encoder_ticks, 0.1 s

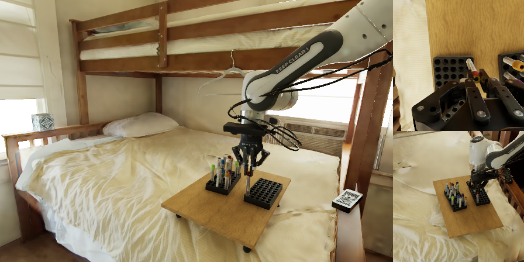R joints -17 11 13 -119 1 126 75, 559 -30 316, -6 8 -99, 98 17 -5, 16. Camera 194 599 617, 69 -69 -22, -70 -71 3
1850,2170,2198,696,2064,3485,2904,16

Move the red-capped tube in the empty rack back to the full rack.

1849,2125,2202,736,2072,3405,2904,0
